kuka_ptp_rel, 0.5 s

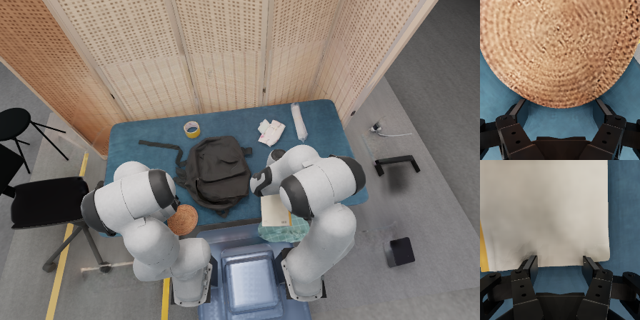R joints 32 10 -14 -157 14 167 147, 374 -147 26, 0 2 -100, 12 99 2, 50. L joints 10 5 10 -171 -17 175 119, 273 376 11, -1 -2 -100, -80 60 0, 71. Camera -115 6 1225, 48 0 -88, -4 -100 -2

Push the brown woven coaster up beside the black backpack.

R: PTP_REL {A1 0.99, A2 -0.09, A3 -0.86, A4 0.00, A5 0.53, A6 -0.17, A7 -0.38}
L: PTP_REL {A1 -0.30, A2 -0.87, A3 -1.68, A4 -1.75, A5 -1.33, A6 0.94, A7 -0.63}
